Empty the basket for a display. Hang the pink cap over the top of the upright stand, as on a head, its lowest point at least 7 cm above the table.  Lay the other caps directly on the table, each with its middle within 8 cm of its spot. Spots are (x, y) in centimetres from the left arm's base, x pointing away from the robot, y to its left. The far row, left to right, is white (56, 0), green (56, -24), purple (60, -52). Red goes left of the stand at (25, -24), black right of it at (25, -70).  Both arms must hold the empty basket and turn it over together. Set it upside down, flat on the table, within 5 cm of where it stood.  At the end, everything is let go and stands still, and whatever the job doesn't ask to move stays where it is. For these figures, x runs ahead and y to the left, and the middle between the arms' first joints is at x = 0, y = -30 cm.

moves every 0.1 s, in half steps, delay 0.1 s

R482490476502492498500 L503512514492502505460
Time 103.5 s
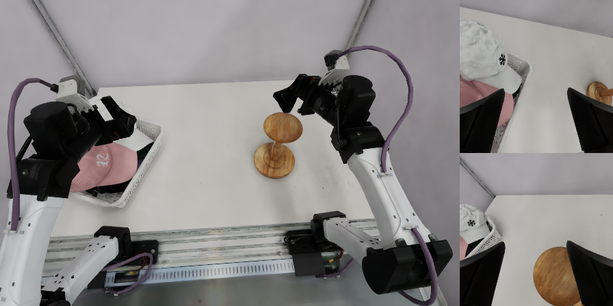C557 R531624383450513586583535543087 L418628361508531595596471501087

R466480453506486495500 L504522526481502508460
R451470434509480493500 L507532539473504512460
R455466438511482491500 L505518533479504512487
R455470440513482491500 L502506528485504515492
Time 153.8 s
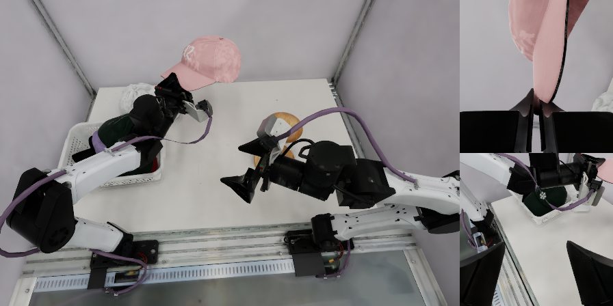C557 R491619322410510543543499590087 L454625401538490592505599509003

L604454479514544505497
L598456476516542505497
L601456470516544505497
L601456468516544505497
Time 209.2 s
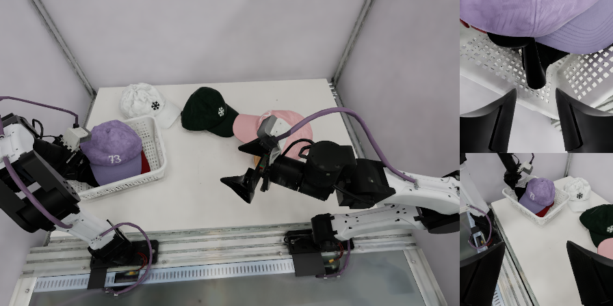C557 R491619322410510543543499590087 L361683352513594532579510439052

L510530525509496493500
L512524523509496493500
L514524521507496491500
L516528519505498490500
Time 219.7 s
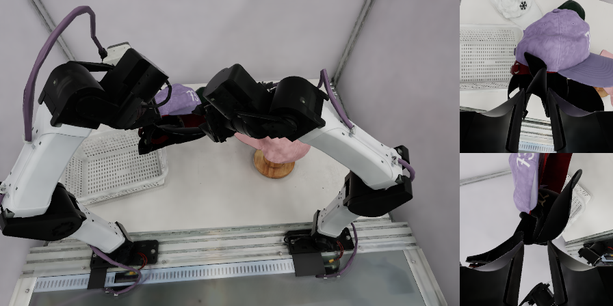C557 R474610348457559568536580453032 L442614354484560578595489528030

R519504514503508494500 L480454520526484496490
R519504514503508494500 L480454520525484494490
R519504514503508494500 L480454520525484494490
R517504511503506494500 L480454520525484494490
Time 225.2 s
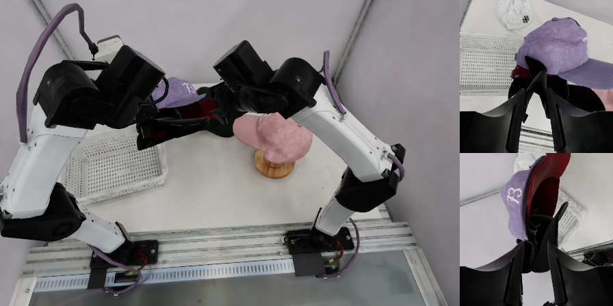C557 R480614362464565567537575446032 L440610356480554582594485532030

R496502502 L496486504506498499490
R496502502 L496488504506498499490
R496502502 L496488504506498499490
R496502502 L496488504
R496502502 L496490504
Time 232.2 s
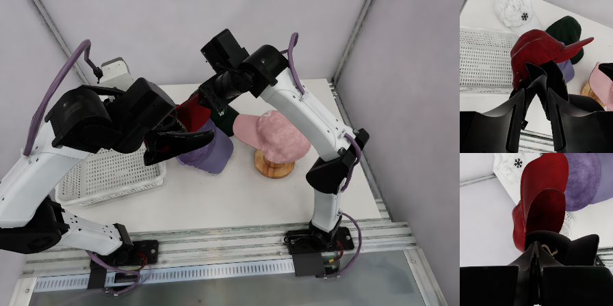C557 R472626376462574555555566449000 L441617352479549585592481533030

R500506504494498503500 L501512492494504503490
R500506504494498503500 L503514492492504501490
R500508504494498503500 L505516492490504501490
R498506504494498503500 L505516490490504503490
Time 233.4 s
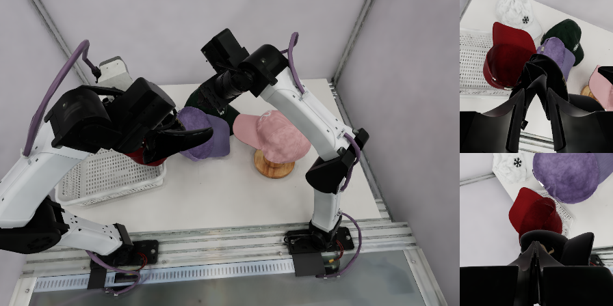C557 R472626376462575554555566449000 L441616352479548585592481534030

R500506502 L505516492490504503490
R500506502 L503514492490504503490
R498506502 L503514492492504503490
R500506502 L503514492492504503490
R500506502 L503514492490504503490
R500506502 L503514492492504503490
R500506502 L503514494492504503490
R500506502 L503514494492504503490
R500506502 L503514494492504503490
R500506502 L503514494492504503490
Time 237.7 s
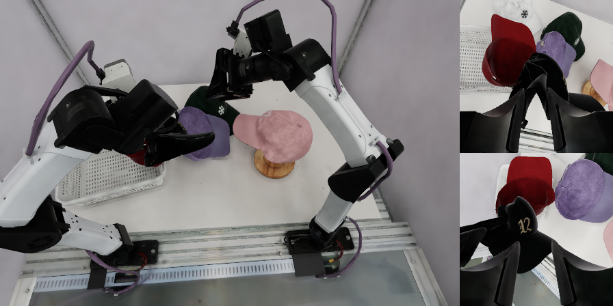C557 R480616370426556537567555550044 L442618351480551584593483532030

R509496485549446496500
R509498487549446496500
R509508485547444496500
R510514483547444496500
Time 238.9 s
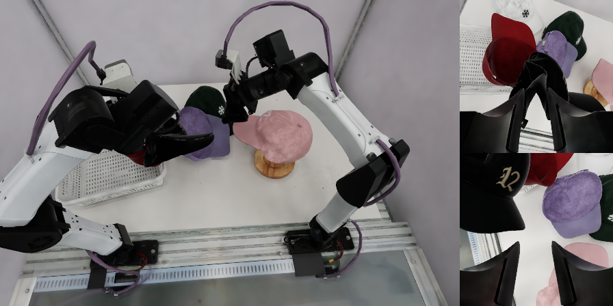C557 R487631367418556509519512597044 L442618351480551584593484532030

R504510472533454513500
R502504474531458515500
R500498476529460516500
R500502476527462516500
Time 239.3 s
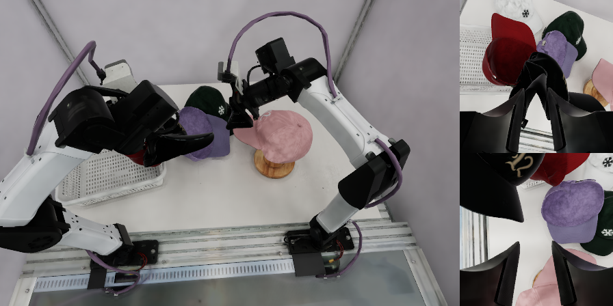C557 R488636365416554500499499600044 L442618351480551584593484532030

R500500476521468514500
R500500474521470514500
R500498472521470516500
R503504470521468516500
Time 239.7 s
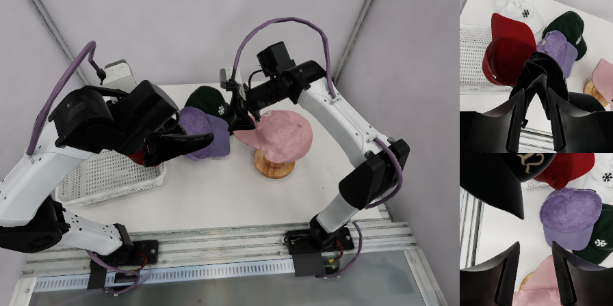C557 R489637365415552494487490599044 L442618351480551584593484532030

R500502472519470516500
R498496476513476515500
R498492476509482513500
R498492476503486510500
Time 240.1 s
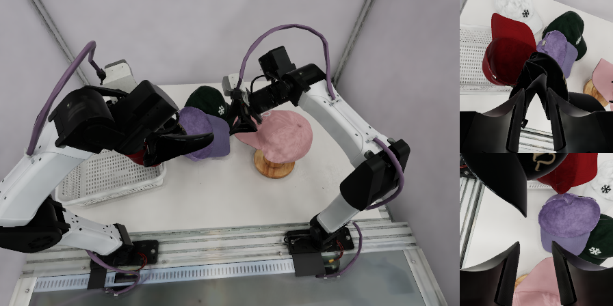C557 R489639364414550490479482596044 L442618351480551584593484532030

R500494478501490508500
R500494478499492508500
R500494478499492506500
R500494478499492506500
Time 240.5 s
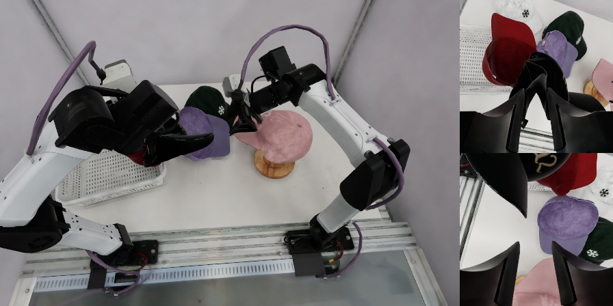C557 R489639364414549489477480595044 L442618351480551584593484532030

R500492478499492506500
R500492478497492508500
R500492478497492506500
R500492478497494506500
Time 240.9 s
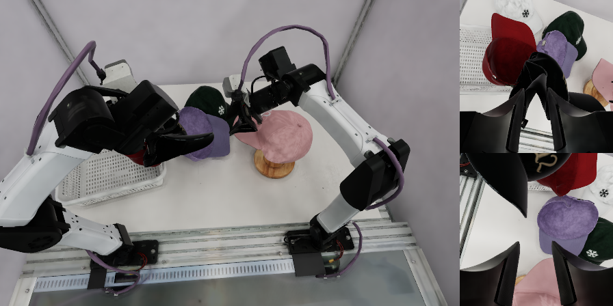C557 R489639364414549489477480595044 L442618351480551584593484532030

R500492478497494506500
R500492478497494506500
R500492478497494506500
R500492478497494506500
R500492478497494506500
R500492478497494506500
R500494480497494506500
R499496484497494506500
R499498490
R499502494
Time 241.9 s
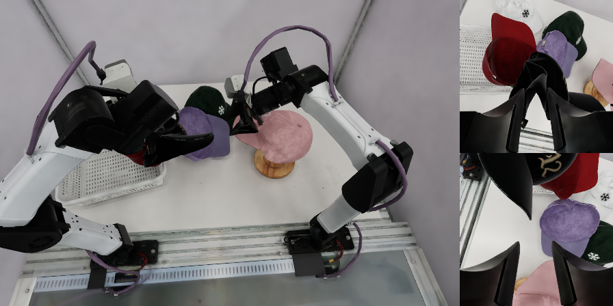C557 R489638362413547487475480595044 L442618351480551584593484532030

R498504496
R500504498
hold
hold
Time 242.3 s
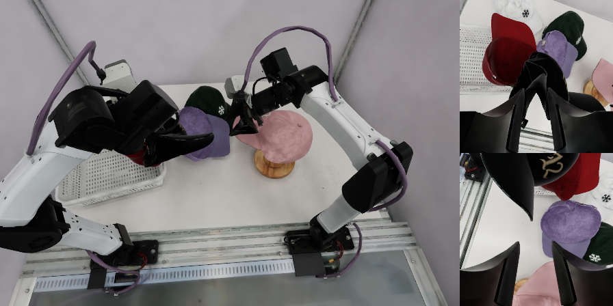C557 R489638361412546486475480595044 L442618351480551584593484532030

hold
R479518490502498504500
R459534482503498510500
R444542479503498512500
R431528482507498515500
R442504499511500513500
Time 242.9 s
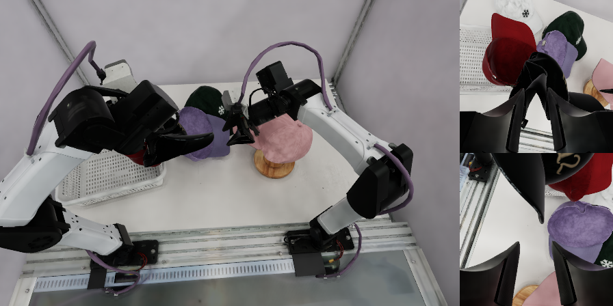C557 R486645357412545483473482595044 L442618351480551584593484532030

R445498509511504511500
R451498514509506507500
R453504512508506503500
R457508510506508501500
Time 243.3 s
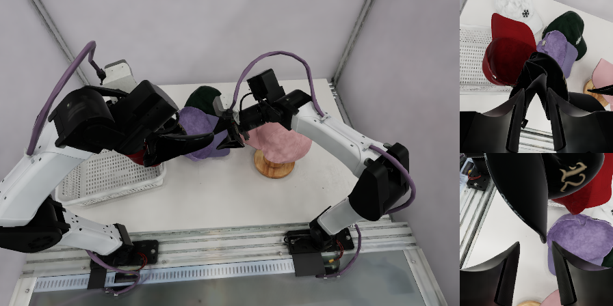C557 R479646355410540482472479594044 L442618351480551584593484532030

R463512515506508499500
R467518515504508498500
R467520515502508496500
R469524515502508496500
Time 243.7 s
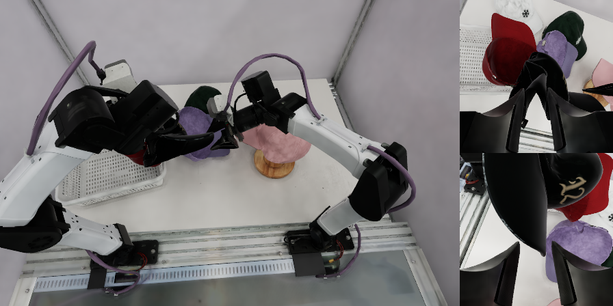C557 R475645354409539483472477593044 L442618351480551584593484532030

R469524513500508496500
R475522516502508496500
R479518516502508496500
R481516516502508496500
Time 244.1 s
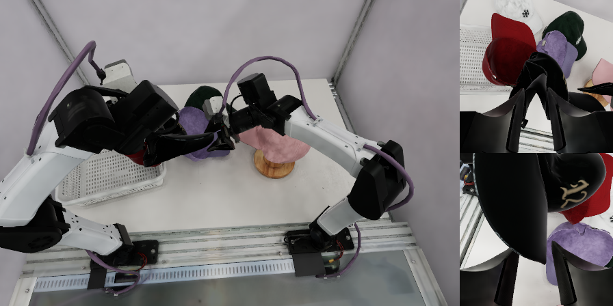C557 R473647354409539483473477593044 L442618351480551584593484532030

R481518514502506496500
R481518514502506496460
R483518513502506496460
R485516513502506496468
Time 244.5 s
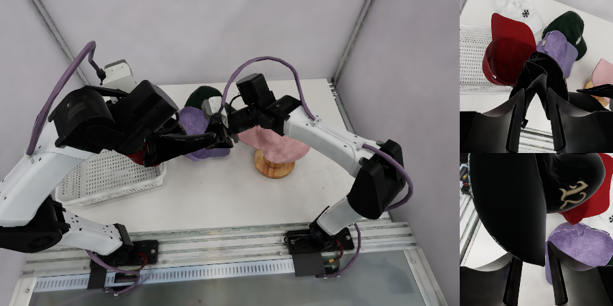C557 R472646355409538484473473592011 L441618351478549584592483534030

R489524509495508492490 L508506497496506500490
R491526509493508491490 L508506497494506499490
R491526509493508491490 L508506497494506499490
R491526507493508491491 L508506497494506499490
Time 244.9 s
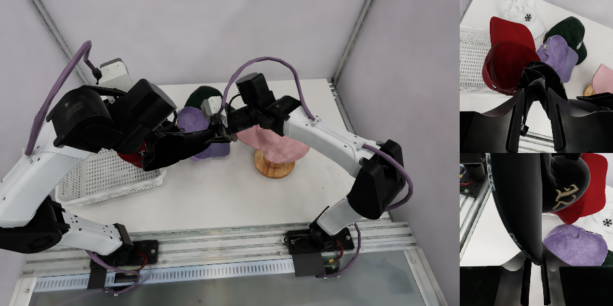C557 R472646355409538484473473592010 L440617351477549584592483535030

R491526507493508491490 L510506495494506499490
R491526507493508491491 L510506495494506499490
R491526507493508491491 L510506495496506500490
R491526507493508491491 L508506497496506500490
R491524507493508491491 L508506497496506500490
R493524507493508491491 L510506497494506499490
R497524508493508491491 L514506497494506499490
R501522508493508491491 L516506499496506498490
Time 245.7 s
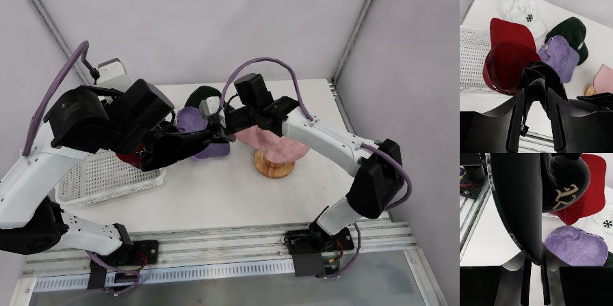C557 R470646355409537484473473592010 L439617351477549584592483535030

R501522508493508491491 L516506499496506498490
R501522508493508491491 L516506497496506498490
R501524508493508491491 L518506498496506498490
R503522508493508491491 L518506498496506498490
R503522508493508491491 L518506498496506498490
R503522508493508491491 L518506498494506497490
R503522508493508491491 L518506500496506498490
R503522508493508491491 L516506497496506498490
R503522508495506492491 L516506499496506498490
R503522508495506492491 L516506499496506498514
R503522508495506492491 L518506500496506498500
R503522506495506492491 L516506499496506498500
R506522504495506492491 L510504501498502500493
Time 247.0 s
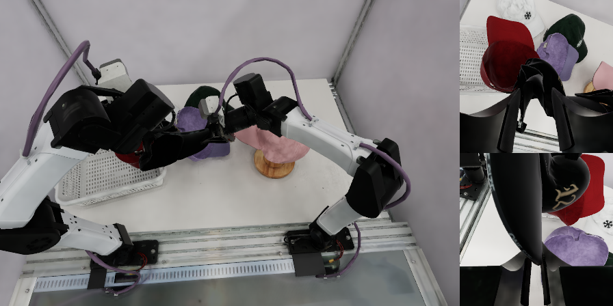C557 R469646355408536484474473593010 L441618351480551584593483533043

R508522505497506490491 L504502502500500502491
R508522505497506490491 L506502503500500500492
R510522505497506490491 L510500505
R510522505497506490491 L510500505
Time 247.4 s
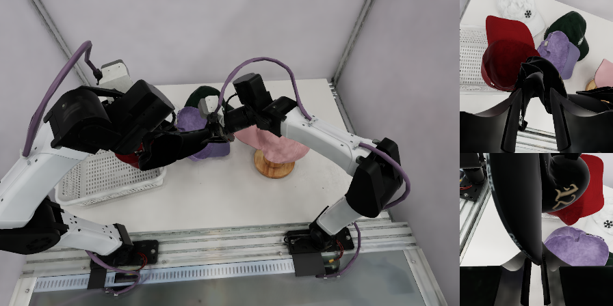C557 R469646355408536484474474593010 L440618350479551583593485533036

R510522505497506490491 L510500505
R510522505497506490491 L510500505500500498518
R510522505497506490491 L510500505500500496518
R508522505497504492491 L508500505500500498515
R508520505499504492491 L504500504
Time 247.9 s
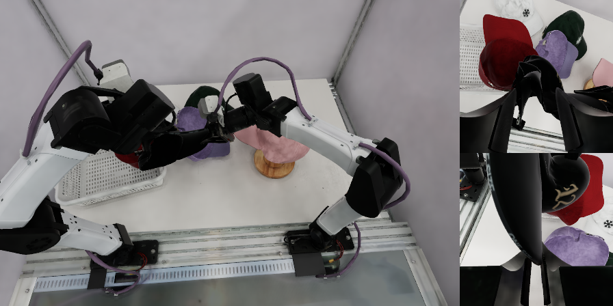C557 R469646355408536484474474593010 L441618350481552583593483532054

R508520505499504492491 L500500504
R508520505499504492491 L500500504
R508520505499504492491 L498500504
R508520505499504492491 L490478505511496507500
R508520505499504492491 L481458506523494510500
R508518505499504492491 L467438513527490508495
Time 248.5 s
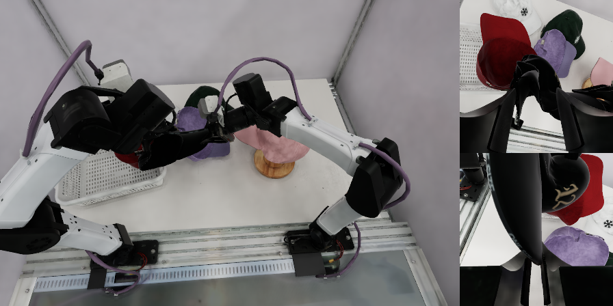C557 R469646355408536484474474593010 L442618350482551584593482531054

R508518505499504492491 L450422522530486507495
R508518505499504492491 L436430541515486493500
R508518505499504492491 L431446554500488482500
R508518505499504492491 L429472558482492476500
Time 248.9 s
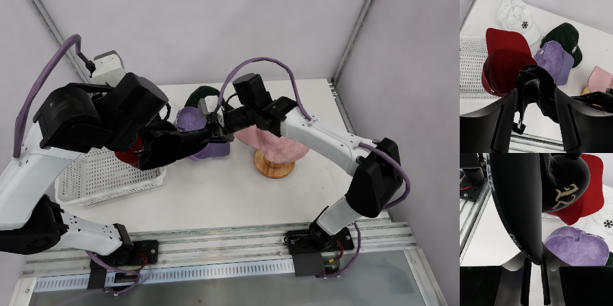C557 R469646355408537485474474593010 L438612353478546586592481533050

R508518505499504492491 L447488552470504471500
R508518505499504492491 L464500549467514467500
R508518505499504492491 L470512552465518463500
R508518505499504492491 L466532547467522463500
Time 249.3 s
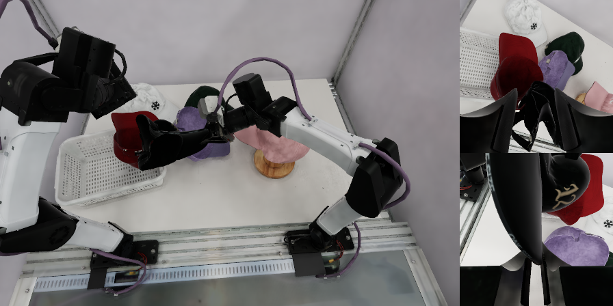C557 R469646355408537485474474593010 L423609365480560577585471545050

R508518505499504492491 L463540539469524461500
R508518505499504494491 L476536528477524468500
R508518505499504492491 L482544527482522470500
R508518505499504492491 L484554527484520473500
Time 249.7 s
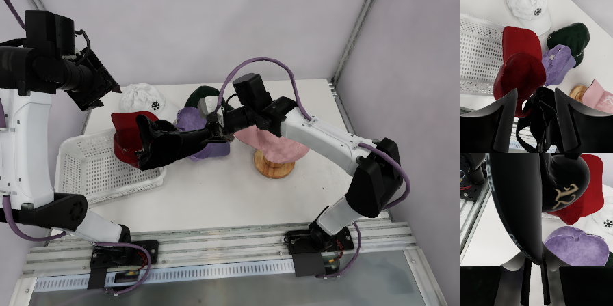C557 R469646355408537485474474593010 L415615370491572569581465547050

R508518505499504492491 L474562526484516473500
R508518505499504492491 L466566527488512473500
R508518505499504494491 L468564527492512475500
R508518505499504494491 L472566526492510477500
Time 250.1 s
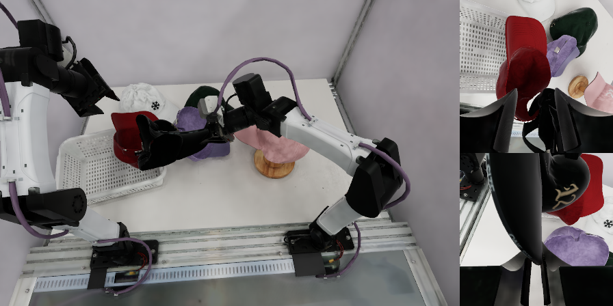C557 R469646355408537485474474593010 L409626372504580560578460548050

R508518505499504494491 L480542520500510482500
R508518505499504492491 L482532519503508484500
R508518505499504494491 L483530515503506484500
R508518505499504494491 L481530510501504484500
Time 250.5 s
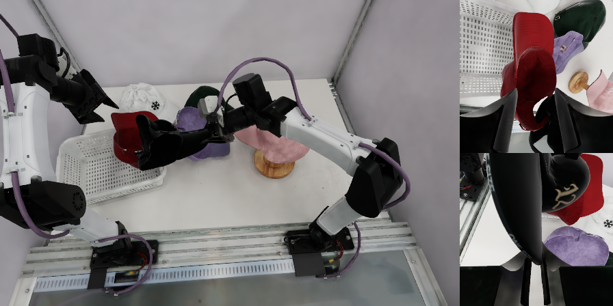C557 R469646355408537485474474593010 L405635373512582556575456549050

R508518505499504494491 L483524509503502486500
R508518505499504494491 L487518509503502488500
R508518505499504492491 L489516507503502490500
R508518505499504494491 L490512505503502492500
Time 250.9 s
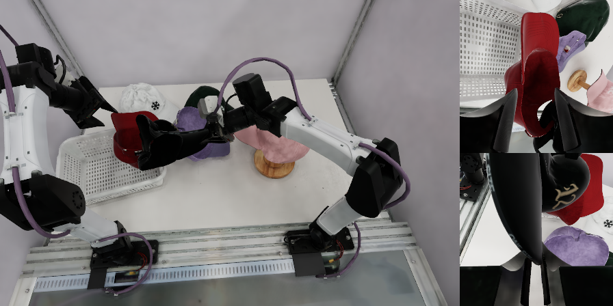C557 R469646355408537485474474593010 L403640374517582554573453549050

R508518505499504494491 L490512505503502492500
R508518505499504494491 L490512505503502492500
R508518505499504494491 L490512505503502490500
R508518505499504494491 L492508503503500492500
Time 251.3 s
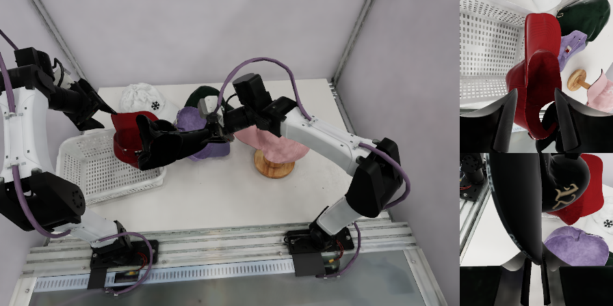C557 R469646355408537485474474593010 L402642374519582554572451549050

R508518505499504494491 L494504503503500494500
R508518505499504494491 L498500504
R508518505499504494491 L498500504
R508518505499504494491 L498500504
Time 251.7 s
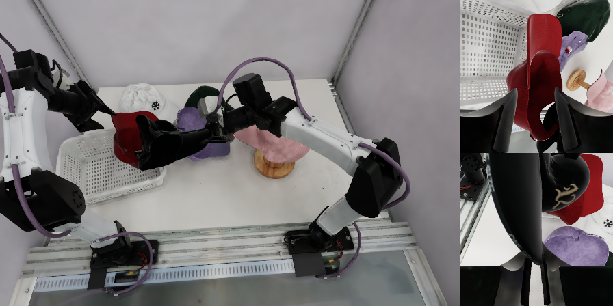C557 R469646355408537485474474593010 L401643374520582554571450549050

R508518505499504494491
R508518505499504494491
R508518505499504494491
R508518505499504494491 L495520516501502490500
R508518505499504494491 L492538527501502486500
R508518505499504494491 L493552536499502486500
R508518505499504494491 L498554542501502488500
R508518505499504494491 L501532534503502492500
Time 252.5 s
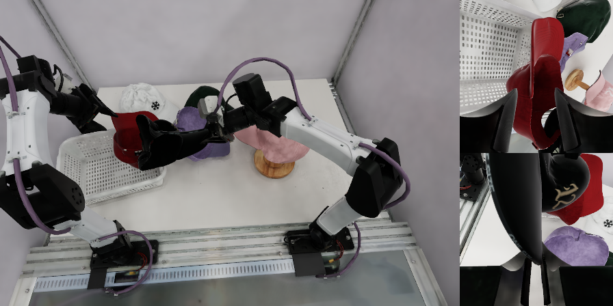C557 R469646355408537485474474593010 L400648377524581553569447549050

R508518505499504494491 L505522531504500496500
R508518505499504494491 L508516529
R508518505499504494491 L512520525
R508518505499504494491 L512522523
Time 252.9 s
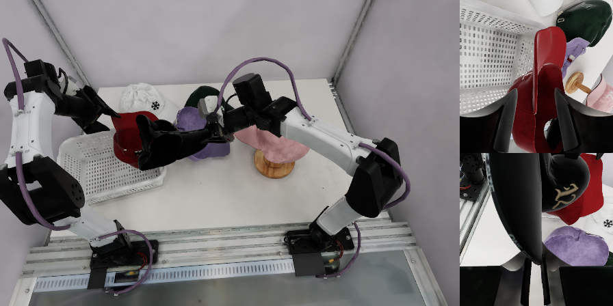C557 R469646355408537485474474593010 L400653381525580554569446548050

R508518505499504494491 L512520521
R508518505499504494491 L510520519
R508518505499504494491 L509520517
R508518505499504494491 L509520517
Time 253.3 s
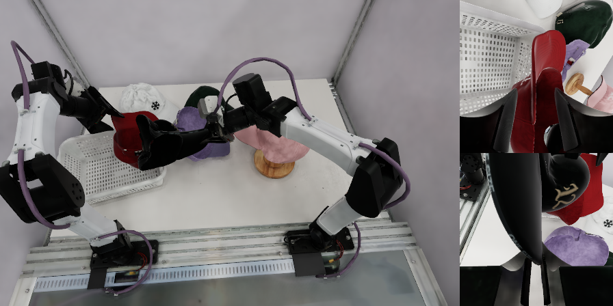C557 R469646355408537485474474593010 L401655383526579555569445547050

R508518505499504494491 L507516515
R508518505499504494491 L505514512
R508518505499504494491 L503512508
R508518505499504494491 L503510508
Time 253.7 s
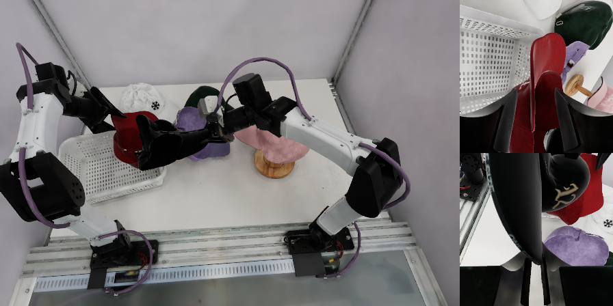C557 R469646355408537485474474593010 L402657384526579555569444547050

R508518505499502494491 L503510506498496498460
R508518505499502494491 L504510504496496498460
R508518505499504494491 L504508504496496498461
R508518505499502494491 L504504504496498498488
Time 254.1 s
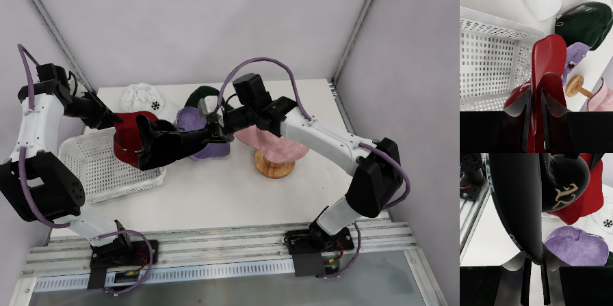C557 R469646355408537485474474593010 L402658385526579555569445547009

R508518505499502494491 L508504503496498496494
R508518503497502494491 L508502503496496496495
R508516503497502494491 L508500503497496494500
R508516503497502494491 L508500503497496494500
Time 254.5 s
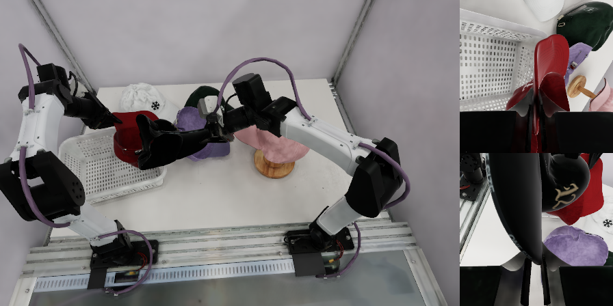C557 R469646356408537485474474593010 L401658385525579555570446546004

R508516503497502494491 L510500503497496494496
R508516503497502494491 L510500503497494494496
R508516503497502494491 L510500503497494494496
R508516503497502494491 L510500503497494494496
R508516503497502494491 L510500503497494494496
R508516503497502494491 L510500503497494494496
R508516503497502494491 L510500503497494494496
R508516503497502494491 L510500503497494494496
R508516501497502494491 L508500503497494494496
R508516503497502494491 L508498501497496494496
R508516501497502494491 L508498501499496494496
R508516501497502494491 L508498501499496494496
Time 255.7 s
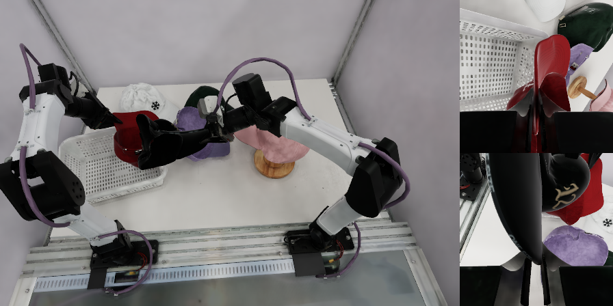C557 R469646356408537486475474593010 L401658385525580555570446547004

R508516501497502494491 L508496501499498494496
R508516501497502494491 L508496501499498494496
R508516501497502494491 L508496501499498494496
R508516501497502494491 L508496501499498494496
R508516501497502494491 L508496501499498494496
R508516501497502494491 L508496501499498494496
R508516501497502494491 L508496499499498494496
R508516501497502494491 L508494499499498494496
R508516501497502494491 L508494499
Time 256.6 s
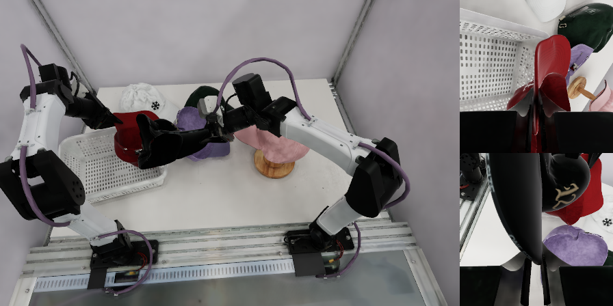C557 R469646356408537486475474593010 L401659385525580555570446548004

R508514501497500494491 L508494499
R508514499497500494491 L506494499
R508514499497500494491 L508494499
R508514499497500494491 L508492499
R510506499497500494491 L506492499
R512496499497500494491 L506492499
R520488498497500494491 L506492499
R526480496 L506492497
R533474495 L506492497
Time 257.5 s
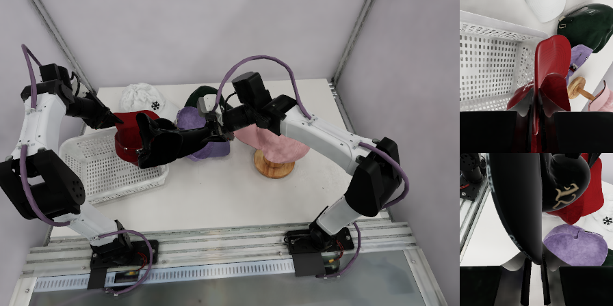C557 R470645356409539486475475594010 L402659385525580554569446548004

R537468491 L503492494
R541462489 L499492494
R543456488 L497492494
R537458485 L493494493
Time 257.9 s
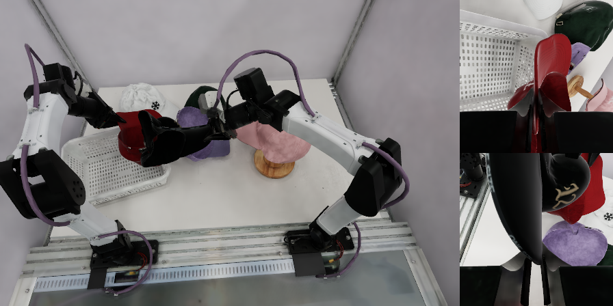C557 R472644357410541487476477594010 L404659386527580554568444548004

R531462485502496504491 L488496495
R525466484501496506491 L482496496
R523466484503496506491 L480496498503498506496
R521466486503496506491 L480496498503498506496
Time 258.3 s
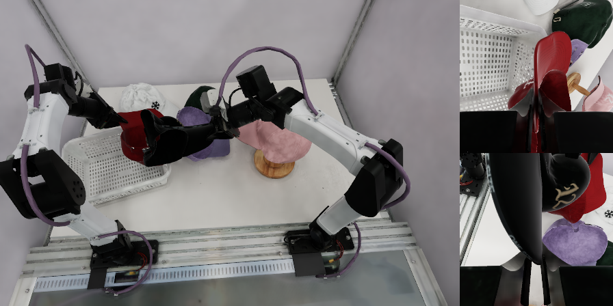C557 R473643357410542487476478594010 L405659385530579553567443548004

R521466486503496506491 L480496498503498508496
R521466486503496506491 L478496498503498508496
R521466486503496506491 L478496500503498508496
R521466486503496506491 L478496500503498508496
R521466486503494506491 L478496500503498508496
R521466486503496506491 L478496500503498508496
R517468485503496506491 L478496500503498508496
R515470487503496508491 L474498502505498510496
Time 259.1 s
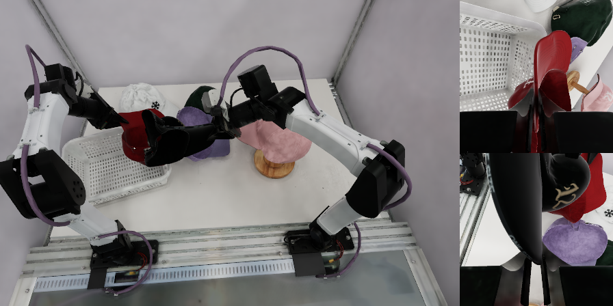C557 R474643356410542487475478594010 L406658385531579552566442548004

R513470489503496508491 L472496504505496510496
R513470489503496508491 L471496506505496510496
R513470489503496508491 L471498506505496512496
R511470489503494508491 L471498506505496512496
R500472504499496508491 L486490501504500502496
R487474517497498506491 L500484498501502494496
R482466521495496508491 L500480498501504494496
R480460524497496512491 L498476498503504492496
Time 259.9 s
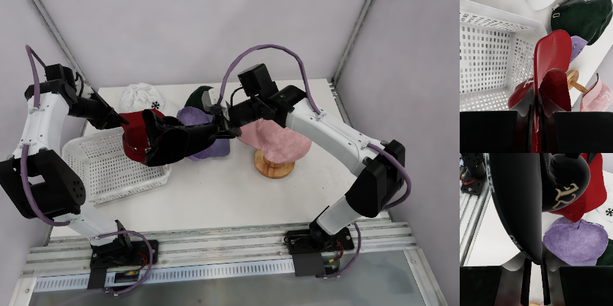C557 R474642357411544486476480595010 L406659384532580551565442550004

R480458522499494514491 L502472496505506490496
R480452520500492518491 L507470491507508491496
R480446520502492518491 L511468491509510489496
R480442520502492520491 L515466493509514489496
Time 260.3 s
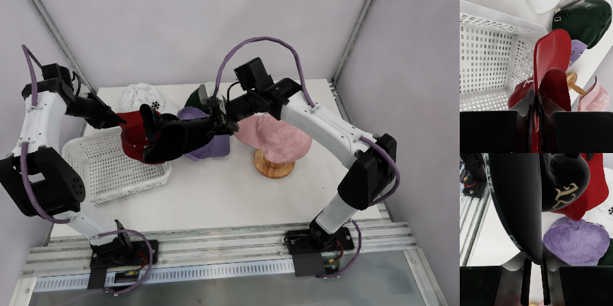C557 R473641359411544484475484596010 L404659385531580552563442552004

R480440518504492522491 L519464494509516487496
R480438518506492523491 L521464492511516487496
R480440520508492523491 L523466490511518487496
R478438520510492523491 L525468488509518487496
